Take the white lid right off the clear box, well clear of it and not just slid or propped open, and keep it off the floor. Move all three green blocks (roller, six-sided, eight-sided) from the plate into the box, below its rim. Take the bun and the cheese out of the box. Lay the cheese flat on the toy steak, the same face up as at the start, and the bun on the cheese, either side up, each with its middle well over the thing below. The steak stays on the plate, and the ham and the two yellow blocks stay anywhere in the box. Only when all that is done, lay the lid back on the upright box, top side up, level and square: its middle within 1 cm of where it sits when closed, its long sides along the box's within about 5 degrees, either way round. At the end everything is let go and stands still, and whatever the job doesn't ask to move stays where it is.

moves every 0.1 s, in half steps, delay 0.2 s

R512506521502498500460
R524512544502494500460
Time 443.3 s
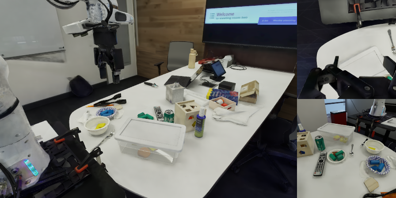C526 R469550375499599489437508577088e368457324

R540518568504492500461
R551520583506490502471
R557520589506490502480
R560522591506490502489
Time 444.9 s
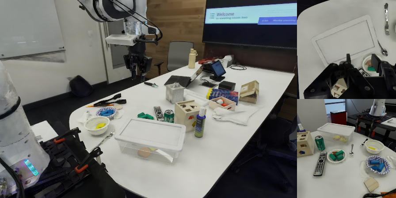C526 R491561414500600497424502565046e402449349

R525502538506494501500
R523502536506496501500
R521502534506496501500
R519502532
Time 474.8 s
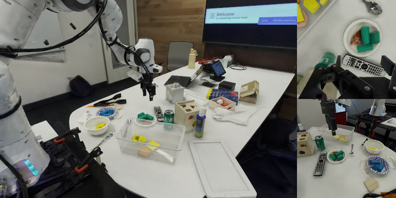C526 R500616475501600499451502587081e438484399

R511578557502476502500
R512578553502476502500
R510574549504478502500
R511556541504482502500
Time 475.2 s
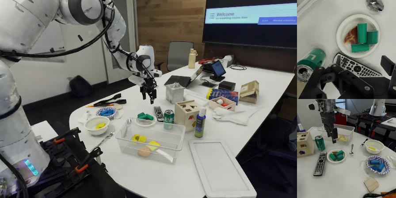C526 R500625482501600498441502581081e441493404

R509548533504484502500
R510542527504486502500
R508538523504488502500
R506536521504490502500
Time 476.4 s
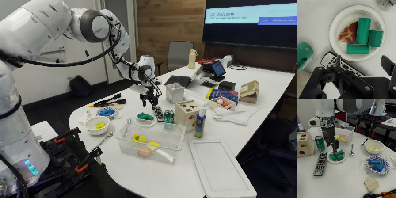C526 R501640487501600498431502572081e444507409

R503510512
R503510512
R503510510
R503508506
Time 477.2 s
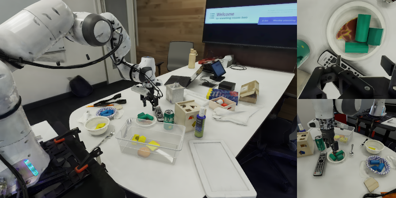C526 R501641489500600500430500571081e445509409

R496496500
R496498498
R498498498
R498498498
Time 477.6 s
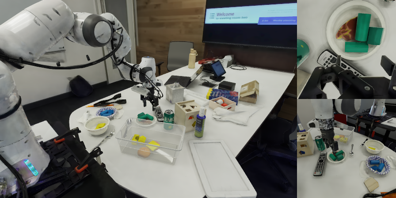C526 R502641490500600500430500571081e445510409

R498498496
R498498498
R498498498
R498498498
R498498498
R498498496
R498498496
R498498496
R498498496
R498498496
R498516496
R498534496
R500548496
R504556498
R508556503
R513544509
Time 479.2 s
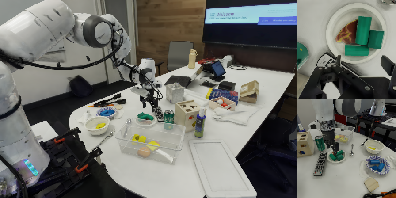C526 R500644488499600499430500571081e445511409

R517536513
R519530514502502496500
R519530514
R517532513
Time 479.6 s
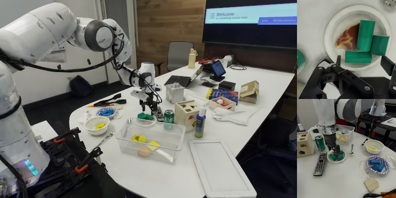C526 R499650487498600498430500571081e446514409

R517534513
R517532513
R517526513
R515522513
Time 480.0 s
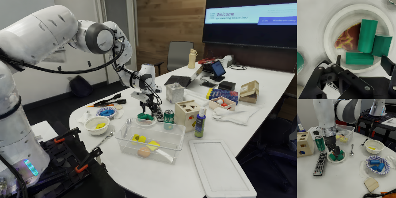C526 R500652487498600498430500571081e446516410

R513522511
R513520511
R511518509
R509512509
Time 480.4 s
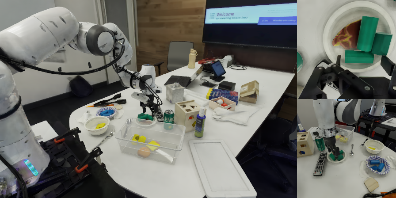C526 R500653488499600499430500571081e446518410

R505502506
R504496504
R502492502
R500494500
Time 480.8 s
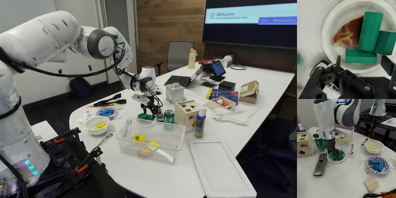C526 R502656489500600499430501571081e446521411

R498496496
R496498496
R496498496
R496498496
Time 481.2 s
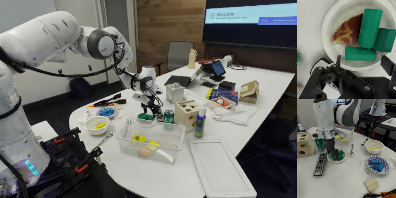C526 R502656489501600500430501571081e446521411

R496498496
R496498496
R496498496
R496498496
R496498496
R496498496
R496498496
R496496496
R496496498
R498494498
R498494498
R498496498
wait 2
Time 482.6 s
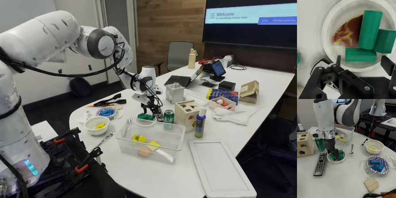C526 R502655489500600500430501571081e446521411

hold
R500500500500502500460
R500500500500502500460
R502500502500502500460
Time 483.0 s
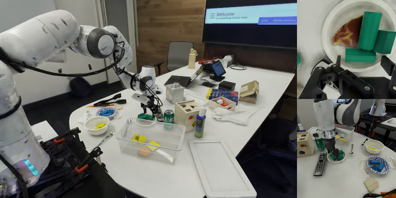C526 R501655489500600499430501572079e446520410

R502500502500500500460
R500500502500500500460
R500500502500500500460
R500500502500500500460
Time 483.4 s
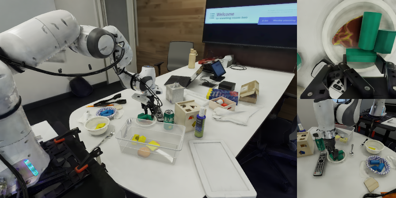C526 R501655488500600499431501572060e446520410

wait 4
R500472502
R502444502
R500400500500496500490
R498368496500494500490
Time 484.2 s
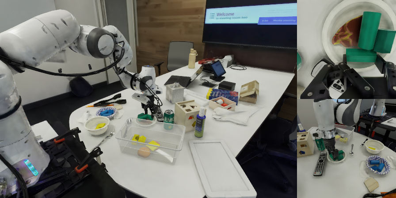C526 R502654489500600499430501572060e446519410

R496350472500486502490
R494348449500480502490
R495384419500478504490
R496422399500478504490
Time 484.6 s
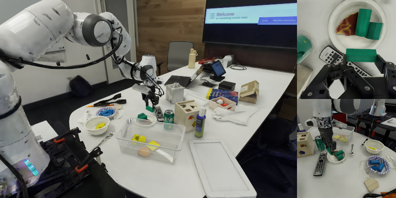C526 R504636490502600500429502570060e445508408

R495452389502478504490
R491478419502484504490
R494490425504484502490
R496496427506484501490
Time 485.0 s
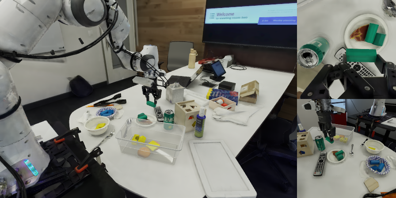C526 R506623477501600497424502565060e444493401

R501498420508482499490
R501496438508484499490
R504494432506484499490
R506492430506482499490
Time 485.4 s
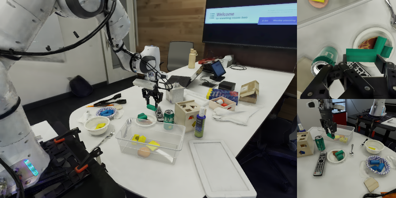C526 R506623465499600497421501561060e444487395

R509492420506482499490
R507492438506484497490
R508492434506484497490
R508492432506482497490
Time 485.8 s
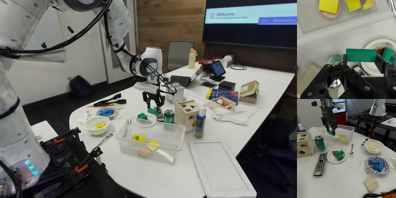C526 R508623453498600497418500558060e445482390

R509494422506480497490
R509494441506482497490
R511492437506482497490
R512492435506482497490
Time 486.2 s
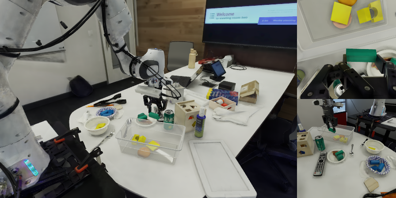C526 R509623441498600497416500554060e446479385

R512492425506482495490
R511492443506484495490
R511492439506482495490
R512492435506482495490
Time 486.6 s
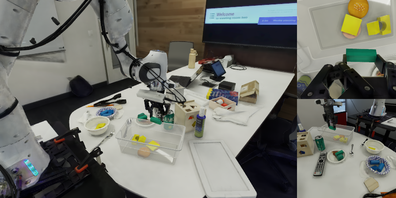C526 R511623430498600497413499550060e447476379

R514492425506480495490
R513492443506484495490
R513500441506482495490
R515508439506478495490
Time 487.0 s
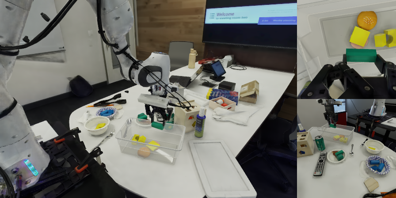C526 R513623418498600498411499546060e447474374

R516514431504476494490
R514512449504480494490
R513534463504482494490
R514556477506482495490
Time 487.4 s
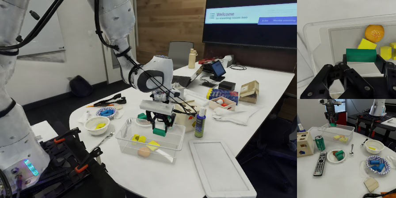C526 R514625407498600498409499540060e449473369

R514578481506480495490
R515598491506484495490
R518604500504488494490
R521598508504490494490
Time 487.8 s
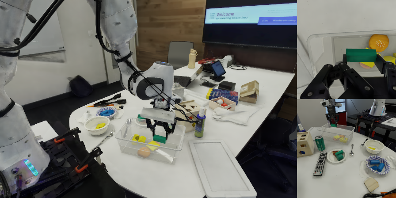C526 R514631400498600498407499536060e452476367

R527586514504490494490
R529564516504490494490
R529554518504492494490
R529546518505492492490
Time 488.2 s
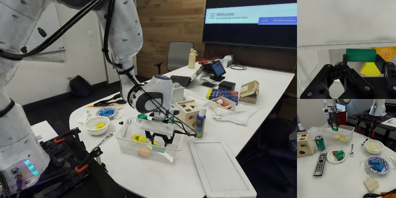C526 R512643399497600498406498534060e458483369

R529542516505492492490
R525538514503492492490
R525538514503492492490
R523536516503492492490
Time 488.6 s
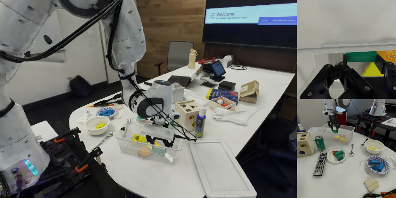C526 R513648399497600499406498534060e460487370

R523536516504492494490
R523534516504492494490
R523528516504492494490
R523522516505492492490
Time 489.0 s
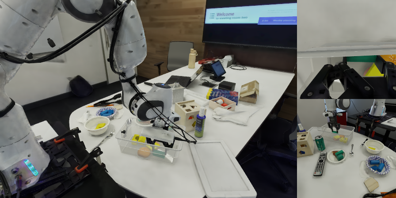C526 R513651399497600498406498534060e462490371

R523518514505492492490
R523516514505492492490
R521516514504492494490
R521516514504494494490
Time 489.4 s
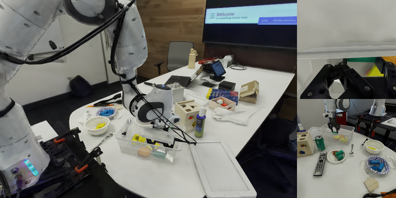C526 R513652399497600498406498534060e462491371

R517514511502494494490
R511512507
R506506504
hold
